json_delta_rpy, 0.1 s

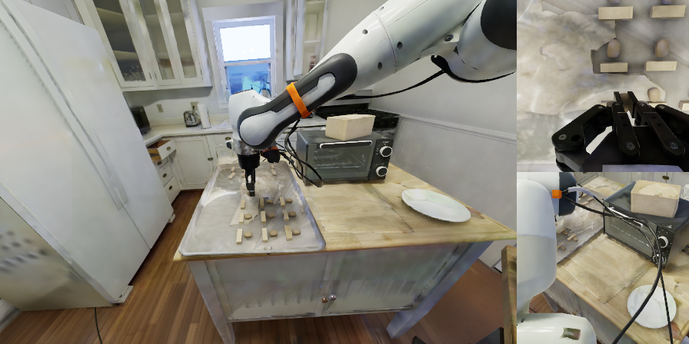R 721 203 76, 1 0 -100, -79 61 -1, 14. Camera 298 483 428, 71 -53 -47, -63 -78 -7

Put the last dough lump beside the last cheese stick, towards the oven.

{"arm": {"position": {"x": 0.6, "y": 0.1, "z": -6.1}, "grip": 0.00}}
